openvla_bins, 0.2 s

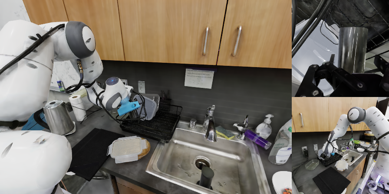R -103 101 1017, 22 55 81, -92 40 -2, 88. Camera 808, -6 -89 -46

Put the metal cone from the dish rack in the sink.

129 131 132 128 128 128 255
